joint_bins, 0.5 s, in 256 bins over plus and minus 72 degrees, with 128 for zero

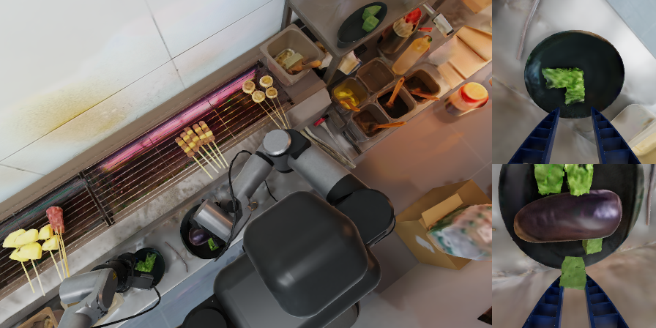R joints -78 -12 79 -104 133 -85 28, 267 127 105, 24 18 -95, 12 97 21, 24. L joints 98 117 64 -110 -87 -42 27, 245 444 86, -1 0 -100, -68 74 0, 42. Camera 140 24 1123, 18 -13 -98, -57 -82 0

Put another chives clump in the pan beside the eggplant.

123 128 133 129 125 134 132 31 129 129 127 129 128 130 127 107
